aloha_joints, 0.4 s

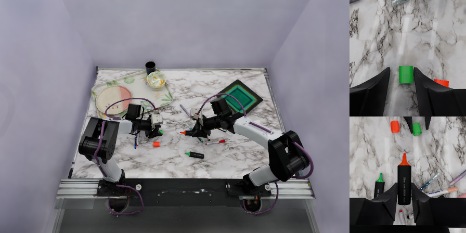R joints 28 86 49 -17 -46 -42, 246 -49 104, 2 83 -56, 100 -6 -4, 26. L joints -12 99 39 5 53 50, 297 122 24, 17 -85 -50, -98 -19 -1, 45. Camera -160 54 966, 50 -1 -87, 0 -100 1
[-0.209, 1.721, 0.675, 0.083, 0.919, 0.865, 0.53, 0.493, 1.502, 0.861, -0.295, -0.794, -0.729, 0.31]

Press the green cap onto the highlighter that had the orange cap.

[-0.208, 1.725, 0.650, 0.091, 0.920, 0.866, 0.53, 0.493, 1.502, 0.861, -0.295, -0.794, -0.729, 0.00]
